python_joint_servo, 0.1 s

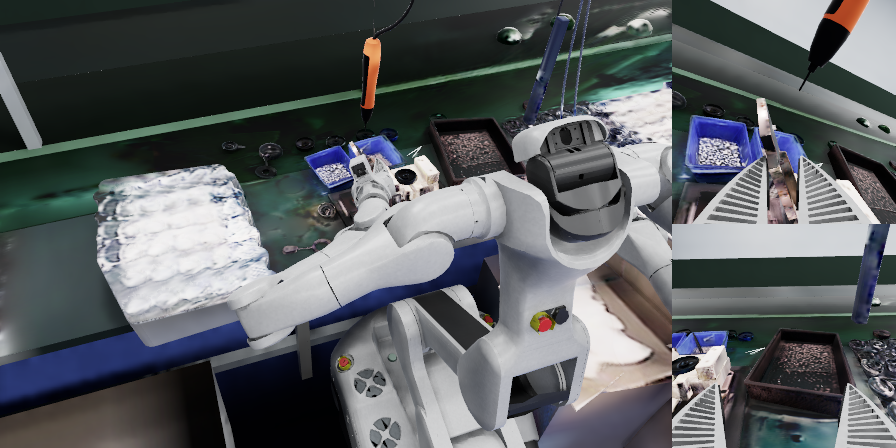R joints -143 4 7 -167 5 -25 6, 356 -251 175, 93 1 -36, 0 -100 -3, 119. L joints 78 72 35 -145 -75 -12 42, 512 96 174, 90 -33 -29, -19 -89 41, 30. Camera -528 529 1081, 67 -22 -71, -31 -95 0
right.servo_j([-2.504, 0.074, 0.130, -2.915, 0.090, -0.430, 0.112])
right.gripper.move(0.119)
left.servo_j([1.358, 1.263, 0.606, -2.539, -1.310, -0.206, 0.725])
left.gripper.move(0.030)

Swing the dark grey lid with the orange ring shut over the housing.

left.servo_j([1.282, 1.262, 0.628, -2.563, -1.233, -0.053, 0.750])
left.gripper.move(0.029)
